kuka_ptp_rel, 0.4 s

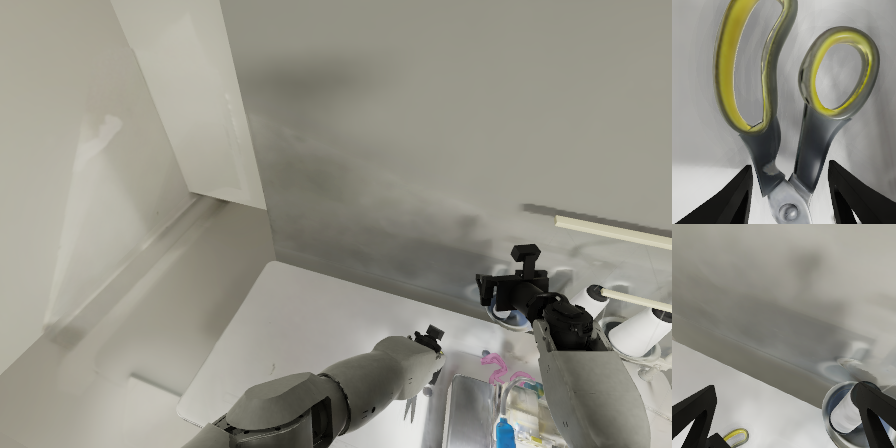R joints 6 -10 -5 108 -6 -42 9, 600 -295 352, 87 7 -50, 8 -100 0, 89. L joints 40 -1 -87 -41 74 39 -21, 530 -154 19, 21 -14 -97, -55 -83 0, 48. Torso joints -122. Base. Camera 155 60 975, 71 2 -71, 0 -100 -2

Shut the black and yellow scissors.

R: GRIP(89.1)
L: PTP_REL {A1 0.41, A2 1.58, A3 -1.11, A4 -2.13, A5 -0.07, A6 0.29, A7 0.77}
L: GRIP(44.9)
